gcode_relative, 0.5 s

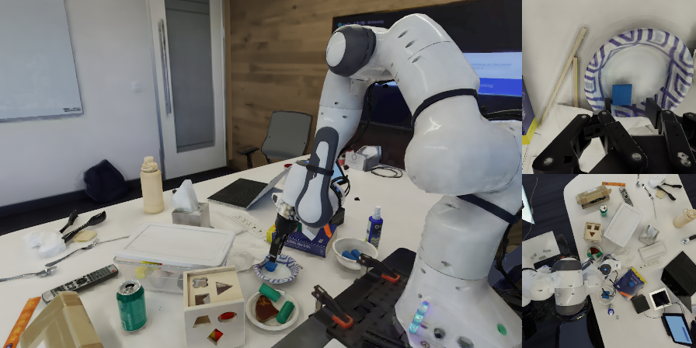R 486 -57 66, 20 11 -97, -42 91 2, 48. Camera -98 565 661, 69 -64 -34, -67 -74 2

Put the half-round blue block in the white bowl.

G91 G1 X2.2 Y0.7 Z-19.5 A0.6 B0.0 C0.7 S39.6
